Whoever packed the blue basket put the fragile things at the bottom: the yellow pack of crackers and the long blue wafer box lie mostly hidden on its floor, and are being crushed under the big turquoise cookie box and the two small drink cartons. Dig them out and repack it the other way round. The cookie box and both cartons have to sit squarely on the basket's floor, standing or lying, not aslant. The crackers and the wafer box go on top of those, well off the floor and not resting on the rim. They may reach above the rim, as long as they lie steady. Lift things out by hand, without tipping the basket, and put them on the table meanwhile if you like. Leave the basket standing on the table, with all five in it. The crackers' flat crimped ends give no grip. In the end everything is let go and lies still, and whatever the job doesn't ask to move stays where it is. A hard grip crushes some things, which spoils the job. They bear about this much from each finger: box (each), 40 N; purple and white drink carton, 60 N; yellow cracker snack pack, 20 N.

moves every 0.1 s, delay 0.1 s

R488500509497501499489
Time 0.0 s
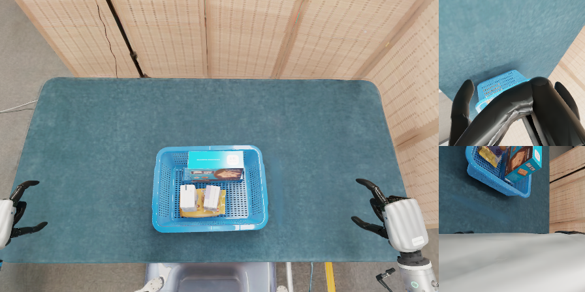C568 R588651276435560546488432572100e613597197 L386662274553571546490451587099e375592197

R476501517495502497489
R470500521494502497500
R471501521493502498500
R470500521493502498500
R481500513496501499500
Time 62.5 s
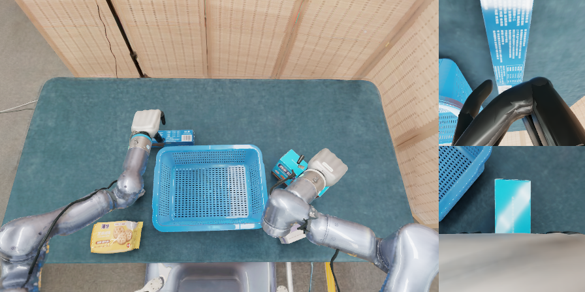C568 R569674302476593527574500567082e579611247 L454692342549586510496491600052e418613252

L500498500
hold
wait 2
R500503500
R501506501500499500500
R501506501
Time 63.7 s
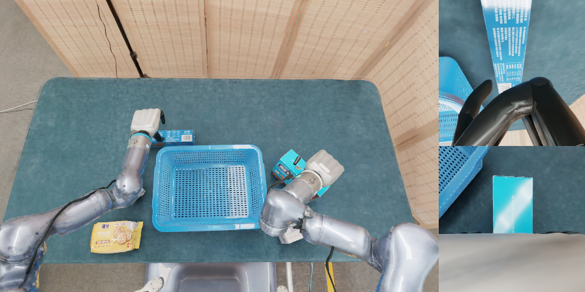C568 R569678303476594526574500568082e578613247 L454691342549586510496491599052e418613252

R500507501e500499500
R501507500e500498500
R501506500
R501507501
R500508501
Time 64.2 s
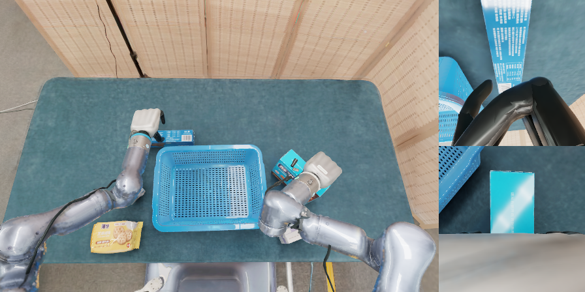C568 R569681303476594526574500568082e577614247 L454691342549586510496491599052e418613252

R500508500
R501507500
R501504500
hold
hold
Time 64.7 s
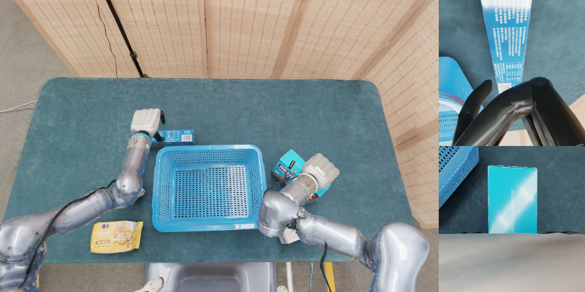C568 R569684302476594526574500568082e577615246 L454691342549586510496491599052e418613252

hold
R501500501500499500460
R500500500500499500460
R500499500500500500474
R500499501500500500491
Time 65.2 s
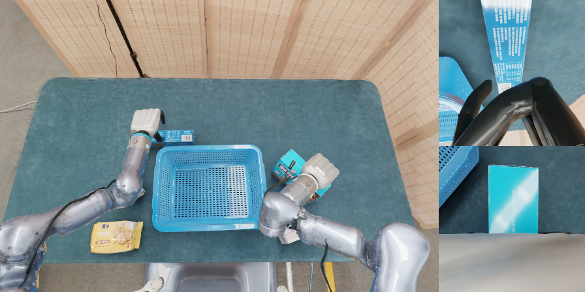C568 R569685302476594526573500568048e577615246 L454691342549586510496491599052e418613252

R500499501500500500491
R500499501500500500491
R500490500
R500481500
R500470501
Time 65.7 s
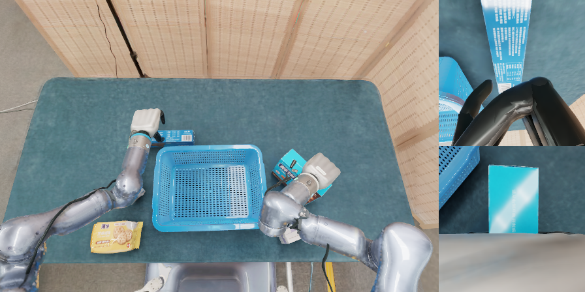C568 R569682302476594525573501568048e577614246 L454691342549586510496491599052e418613252

R500464501
R500476501
R500492501
hold
hold
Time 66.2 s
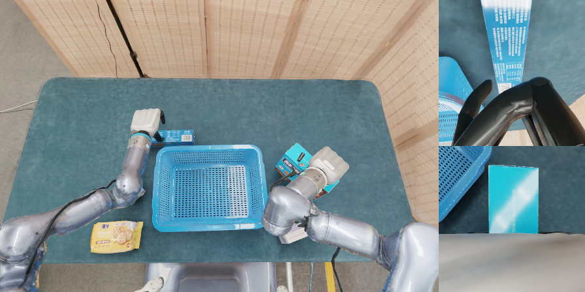C568 R569672303476594526574500568048e579608248 L454691342549586510496491599052e418613252

hold
R498488499498502504490
R497475499495505507490
R494462500493508510490
R490457499492510512490
R480461498492510513490
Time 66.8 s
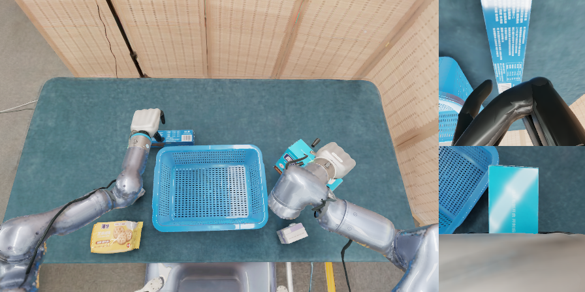C568 R568661302468593519578514561048e578600249 L454691342549586510496491599052e418613252

R472469497491509514490e482468508
R465482496491508514490e479474508
R464488497493507513490
R473495497495504509490
R473500497495505509490
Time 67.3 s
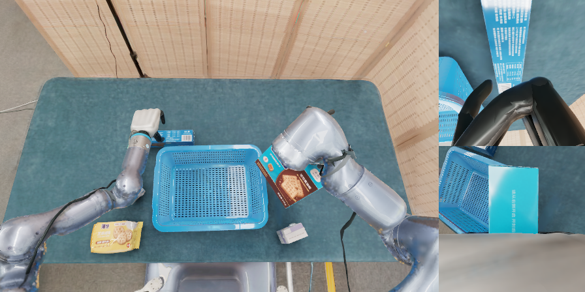C568 R554649300450586513580540545048e570589252 L454691342549586510496491599052e418613252

R468504496494506511490
R469504496495504510490e485494503
R470508497496505509490e487496503
R469511497496506510490
R467514496495505510490
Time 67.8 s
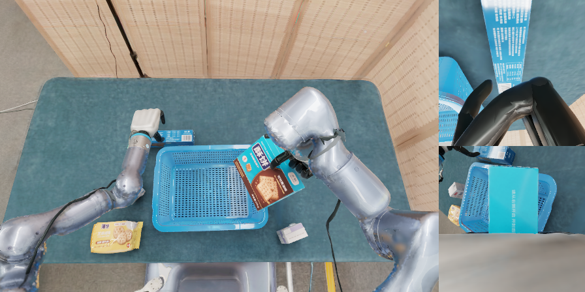C568 R539652299437577512576556533048e562588254 L454691342549586510496491599052e418613252

R468516496496505510490
R467518496497505511490
R467519495496505511490
R481512497497504506490
R480513497498504506490
